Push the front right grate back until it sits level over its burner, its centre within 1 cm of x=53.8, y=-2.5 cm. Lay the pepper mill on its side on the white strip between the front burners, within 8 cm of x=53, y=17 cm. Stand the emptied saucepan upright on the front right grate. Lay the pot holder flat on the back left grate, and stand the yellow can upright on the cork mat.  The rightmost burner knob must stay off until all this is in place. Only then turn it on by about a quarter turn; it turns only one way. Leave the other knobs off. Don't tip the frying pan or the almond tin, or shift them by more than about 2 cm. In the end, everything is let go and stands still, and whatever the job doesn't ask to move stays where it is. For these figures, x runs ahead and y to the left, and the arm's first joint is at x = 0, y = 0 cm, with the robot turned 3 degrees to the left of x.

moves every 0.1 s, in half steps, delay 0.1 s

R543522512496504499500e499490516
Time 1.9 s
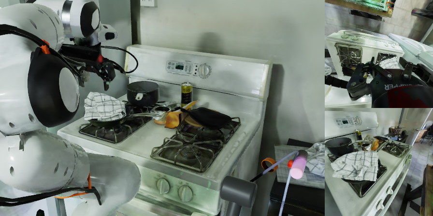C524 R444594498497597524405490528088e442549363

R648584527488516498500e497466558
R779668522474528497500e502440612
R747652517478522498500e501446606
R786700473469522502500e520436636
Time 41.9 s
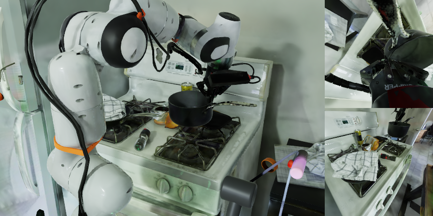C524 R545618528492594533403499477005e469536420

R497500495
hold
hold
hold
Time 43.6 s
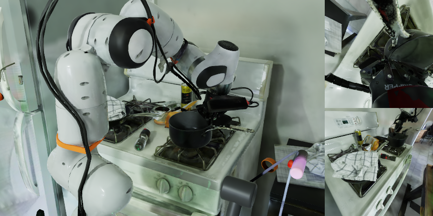C524 R546641526492594533402499479005e472538424

R503516507
R503508507
R503508507
R503508505500496498535
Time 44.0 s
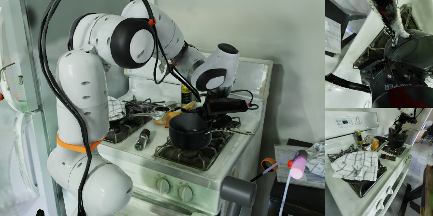C524 R546642526492594533402499479005e473538425

R503508505500498500535
R503508505500498500533
R500510502498498500524
R502510502498498500515
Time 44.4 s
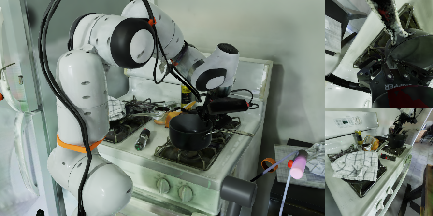C524 R546642527492594534402500478030e473538425

R502510502498500500506
R502506500
hold
hold
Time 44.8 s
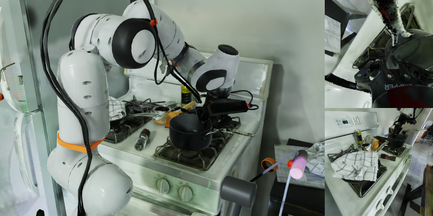C524 R546643527492594533403499478041e474538426

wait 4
R502478490
R503456482
R500424478
R491400472
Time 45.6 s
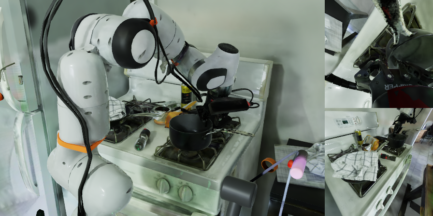C524 R547641527493594534403501477041e473538425

R476378477497502504492
R467368482497502504492
R464382487497502504492
R465400490
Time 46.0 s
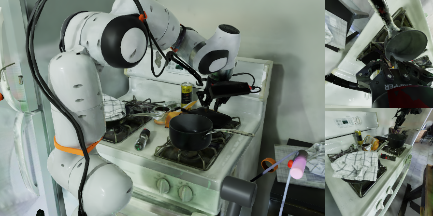C524 R546624526493594534403502477033e469536420

R471440491
R479472492497502506500
R485494491495502505500
R489502492495502505500
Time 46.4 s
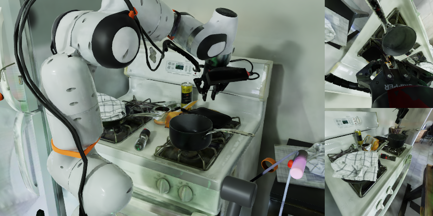C524 R543614526493594535403502477031e466535416

R489502492495502503500
R491500492
R493500495
R495498495
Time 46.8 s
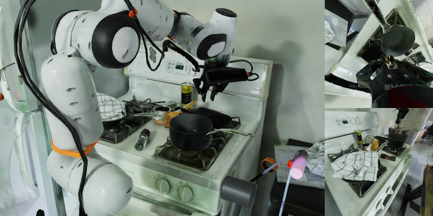C524 R542615525493594533403500477031e466535416

R498496498
R500496498
R500496498
hold
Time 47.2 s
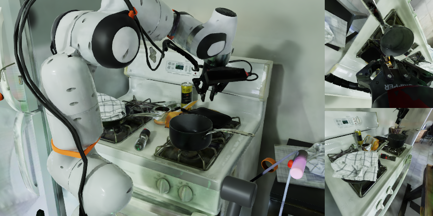C524 R542615525492594533403500478031e466535417

hold
hold
hold
hold
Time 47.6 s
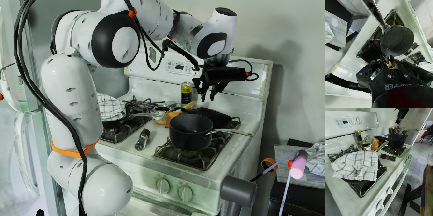C524 R542614525492594533402500478031e466535417

R498502502e500500500
R492508509494502499500e504502509
R486516520487504496500e509504518
R479524537479506490500e515506531
R475532557472506485500e522510547
R472536576471508479500e527514562
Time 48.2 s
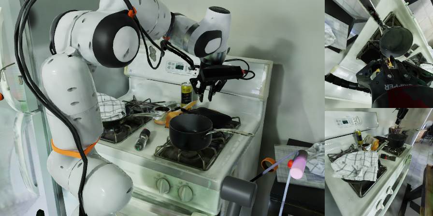C524 R540616526497597526402502480031e466536418

R471538590470510474500e529518574
R469536602473512469500e528522582
R468530608478514463500e523526586
R467524612485514461500e515528586
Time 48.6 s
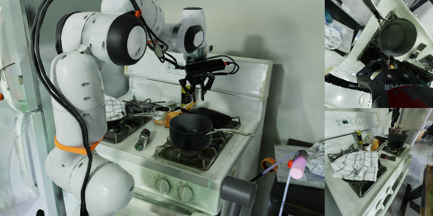C524 R534620536513599511402515484031e467537425

R465518612491512462500e507528585
R466514606497510463500e502528578
R470510596500508467500e499528571
R475508581501506474500e499524561
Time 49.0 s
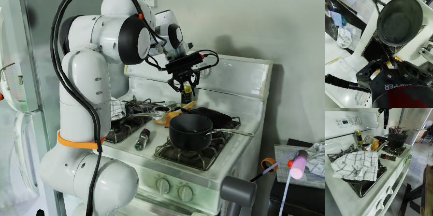C524 R528621551534594505407534488031e468540435

R485508560501504482500e500520547
R493508539500502490500e502514533
R498508524
R499508516
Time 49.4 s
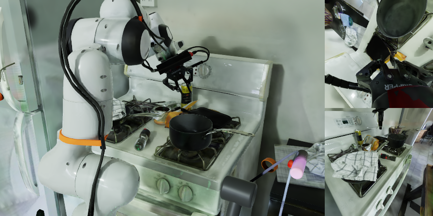C524 R526621558543590505410543491031e468542440

R497510514
R496512513
R494512513
R494510511
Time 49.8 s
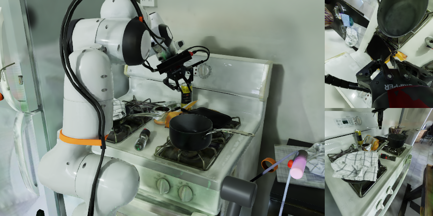C524 R526621559544590504411544491031e468543441

R495504507
hold
hold
R503496496
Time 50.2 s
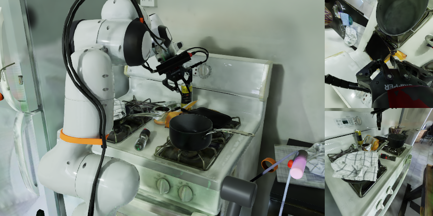C524 R525623560543590504410544491031e468543442

R503498496
R501500496
R501500496
R501500496
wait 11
R490522490510500502500
R481544482520502502500
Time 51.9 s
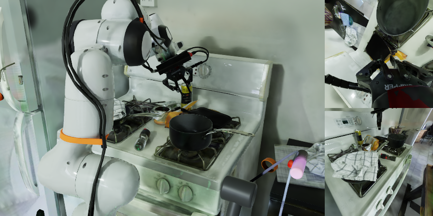C524 R525623560544590504411544491031e468543442

R484568479528504503500
R486582475530506501500
R503578482522504502500
R514568490516504501500
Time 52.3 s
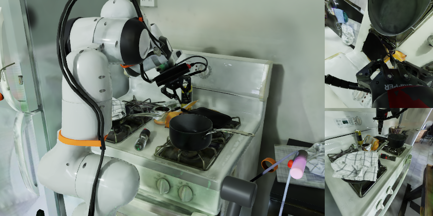C524 R523632558543589513410544496031e467541438

R524552502510504502500
R526542511508504499500
R527536517506502499500
R525534521
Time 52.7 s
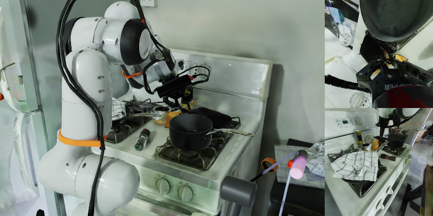C524 R526640556543589516410544497031e468541438

R524534523
R524534523
R526532523
R528532523506504501500
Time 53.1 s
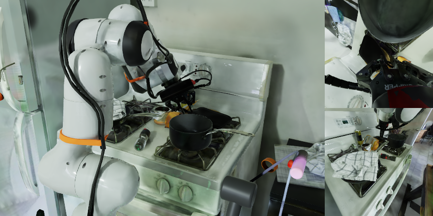C524 R528644557543589516410544497031e469543440

R524524525506504501500
R518516524
R514508525
R512504525
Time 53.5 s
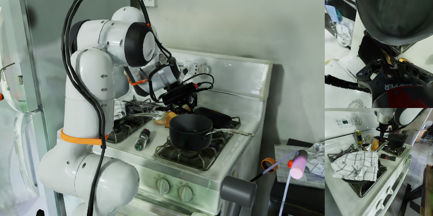C524 R530647557542589516410543497031e470543442

R512502525
R512502525
R511504520504502499470
R507506516502502500470
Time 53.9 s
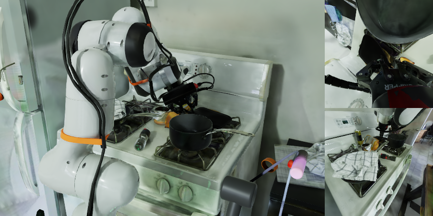C524 R531647558543589517410543499029e471544442

R502504511500500500473
R499502506500500500483
R496506499498500502483
R494508497498500502484
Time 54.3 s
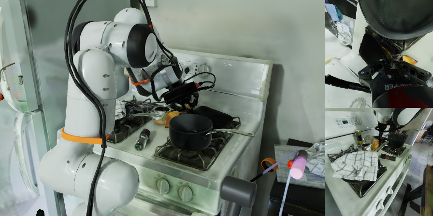C524 R532646560543588518410544500017e472545443

R494508497
R494508497
R494508497
R494508497
R495496495498500487490
R495484495499500471490
R493478495499500459490
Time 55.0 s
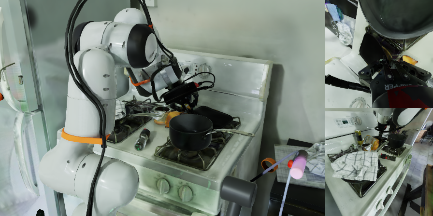C524 R532646560546587518412547499016e471545444

R491474492500502455486
R490472488500502455488
R492470486500502453491
R495474485500502467492
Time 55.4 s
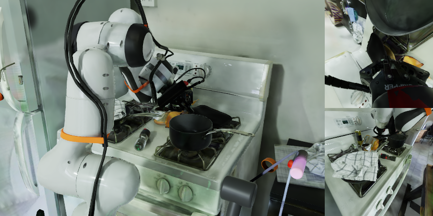C524 R532644561565574518425566499008e469545445

R499478486502502480493
R516462481502502490494
R533444477501502494494
R533414476
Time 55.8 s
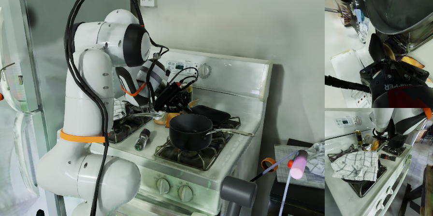C524 R531643561572568518431573499007e467545446

R524384480
R511358482
R501344482
R495356481
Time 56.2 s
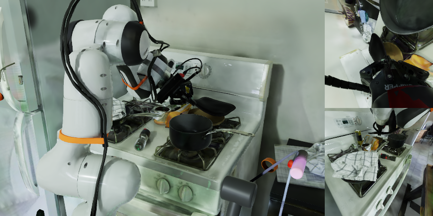C524 R535631561573566518433574501007e467543442

R489374480
R489416480
R493450480
R495472481
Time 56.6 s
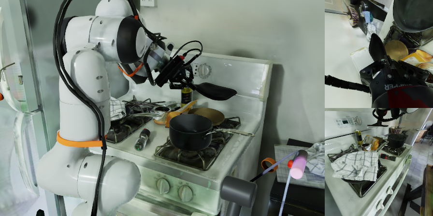C524 R534616561573565519433574502007e465540436

R497482481
R497482483
R497482483
R497480485
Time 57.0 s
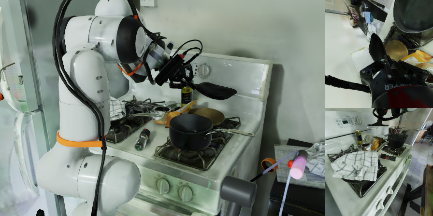C524 R534615561573566518433574501007e465540436

R498482487
R500488490
R499496494
R499504496
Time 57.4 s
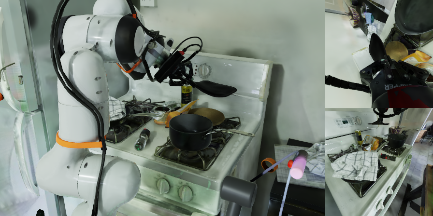C524 R534612560573566518433574500007e464540434

R499508496
R498508498
R500504498
hold
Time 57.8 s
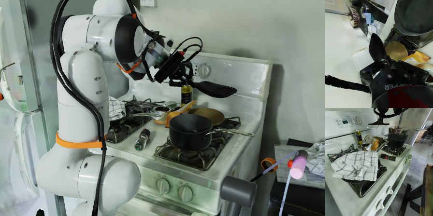C524 R534613559573566517433574499007e464539434

hold
hold
R480502511502486500494
R460504519502472500494
R440506526502458500494
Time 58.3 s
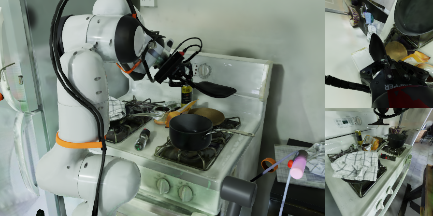C524 R532613560572567519432574498007e464539433

R430504526502452498494
R426502525503448496494
R424502525501446496494
R424502525501446496494
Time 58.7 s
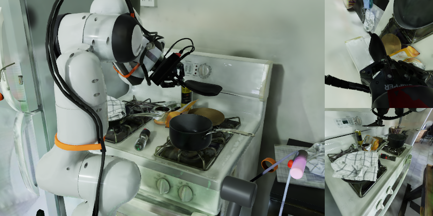C524 R522614565565567536434573484007e463538429

R426504527501446496494
R428504529501446496494
R431506532501446496494
R435506535501448496494
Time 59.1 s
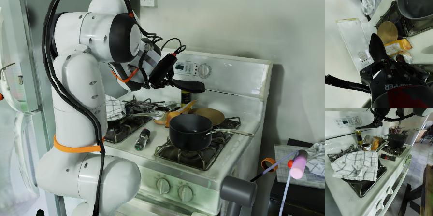C524 R510615569553567553440573468007e463537426

R436506537503448496494
R438506541503448496494
R439508546502446498494
R440512550500446498494
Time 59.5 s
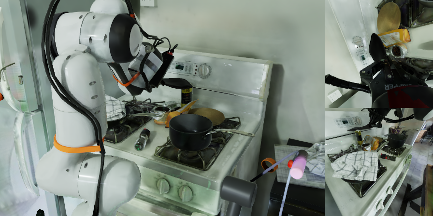C524 R499615574538565566451574454007e463537426

R441516556500448498494
R449516556500454498494
R459516547502462498494
R463512544502466498494
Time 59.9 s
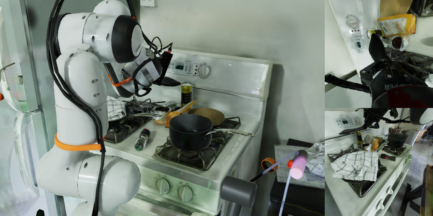C524 R490616580520566573463574443007e464538430

R471512537503470496494
R470514539503470496494
R475514536505472497494
R467516547504466499494
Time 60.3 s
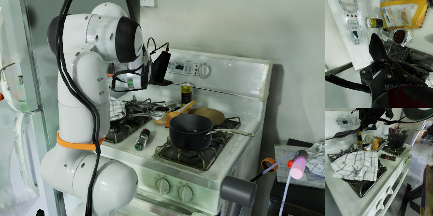C524 R483618584509566575473574438007e464539433

R463530558506464499494
R461542570506462501494
R471536568507470505494
R484548564509480508494
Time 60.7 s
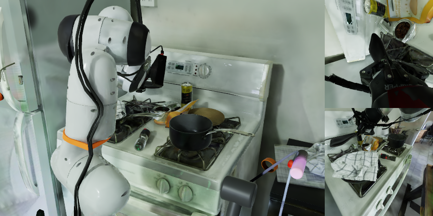C524 R476624587497567574487573433007e469541437

R492558557509490508494
R495546548509494506494
R494550544507496505494
R497546540508498503494
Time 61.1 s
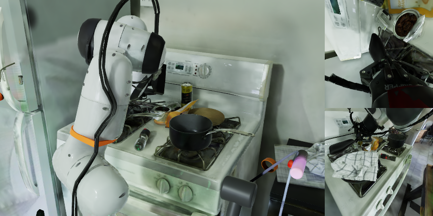C524 R473634591491566574490574433007e477546444

R499542538508500503494
R502530535508500501494
R504524533506500501494
R506518532506500501494
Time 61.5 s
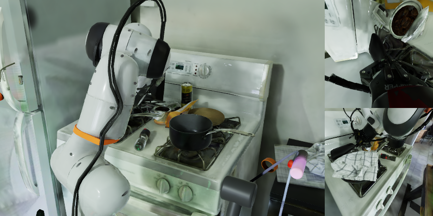C524 R472642592490566574490574433007e480550449

R506514532506500501494
R507512530506500501494
R507508530506502503494
R507508530508502503494
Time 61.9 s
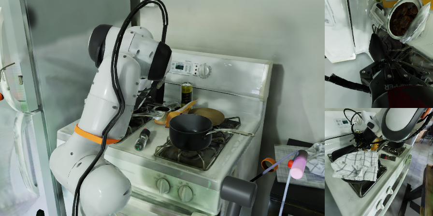C524 R472646593490566574490574433007e481552451

R507508528508502501494
R507510528506500501494
R506508525
R506500525506500501494
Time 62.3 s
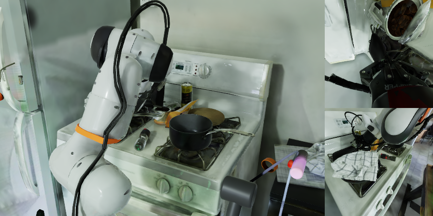C524 R472648593490566574490574433007e482553453

R506496525506500501494
R506496525506500501494
R506496525
R506496525
R506496521
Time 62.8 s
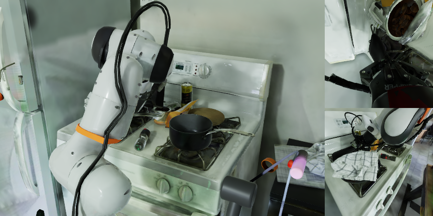C524 R472648594490565575490574434007e482554453

R505498517
R502498511
R501496504
R498496500
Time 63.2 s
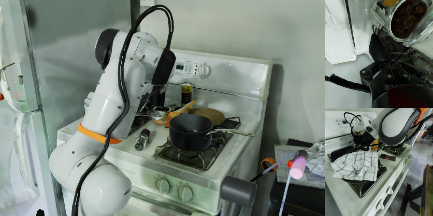C524 R473649596490564576490575435007e484556455

R499496496
R499498496
R499498496
R499498496
R499498494
R501498494
R501498494
R501498494
R501498494
R501498494
R501500494
R501502494
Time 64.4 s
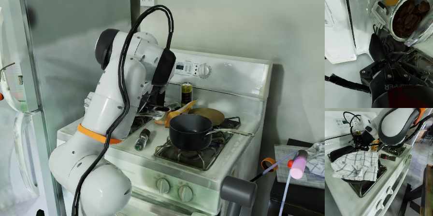C524 R473648597490564577490576436007e484556455

R501502494
R501502494
R501502496
hold
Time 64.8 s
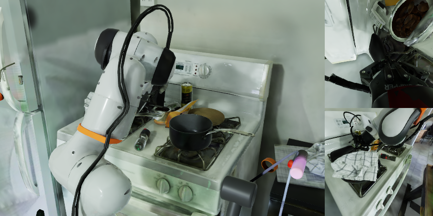C524 R473648596490564576490576435007e484556455

hold
hold
hold
R500500500500500500528
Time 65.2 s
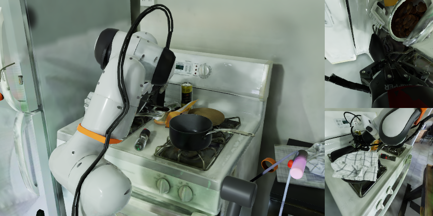C524 R473648596490564576490576435007e484555455

R500500500500500500528
R500500500500500500526
R500500500500500500517
R500502500500500500508
